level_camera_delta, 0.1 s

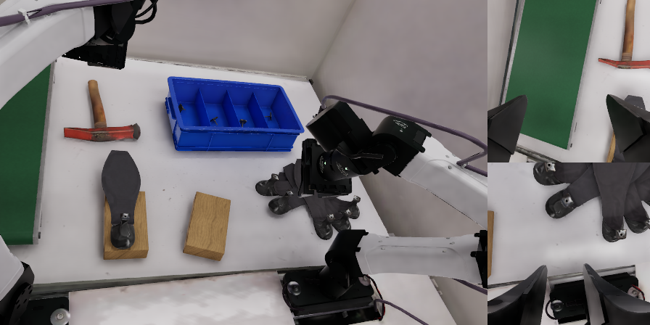R 319 552 514, 0 84 54, 99 -9 14, 40. L -174 407 565, -50 57 65, 86 27 43, 87. Camera 715, 22 69 69, 95 -30 0

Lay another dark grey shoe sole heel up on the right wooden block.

R529503506500490497501 L500500500
